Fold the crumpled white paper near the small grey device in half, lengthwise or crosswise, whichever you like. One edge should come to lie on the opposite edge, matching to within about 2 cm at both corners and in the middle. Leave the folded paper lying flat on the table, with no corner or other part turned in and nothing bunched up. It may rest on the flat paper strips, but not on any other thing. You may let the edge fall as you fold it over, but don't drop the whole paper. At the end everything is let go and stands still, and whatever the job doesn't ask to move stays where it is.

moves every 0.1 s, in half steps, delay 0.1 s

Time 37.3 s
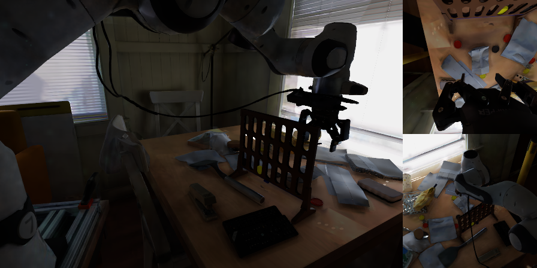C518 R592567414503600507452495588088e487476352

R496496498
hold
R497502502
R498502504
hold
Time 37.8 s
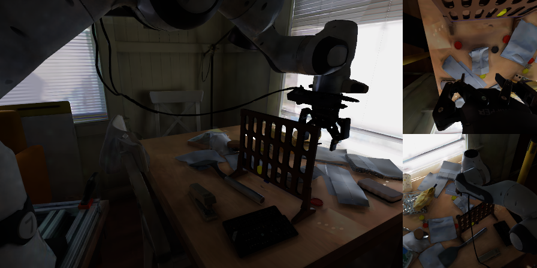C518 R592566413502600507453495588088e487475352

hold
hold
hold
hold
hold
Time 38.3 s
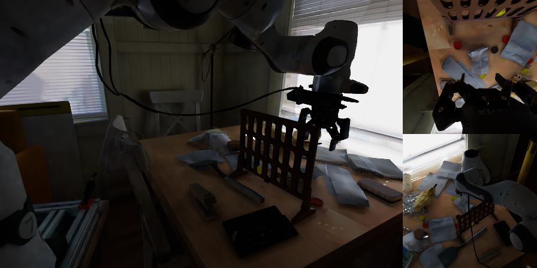C518 R592566413502600507453495588088e487475352

hold
hold
hold
hold
hold
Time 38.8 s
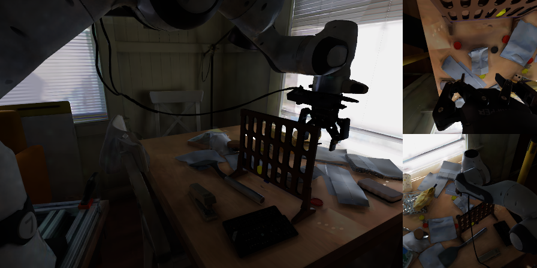C518 R592566413502600507453495588088e487475352

hold
hold
hold
hold
hold
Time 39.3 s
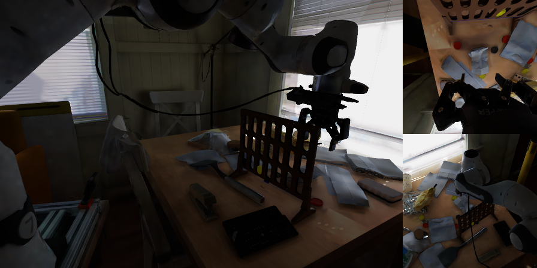C518 R592566413502600507453495588088e487475352

done
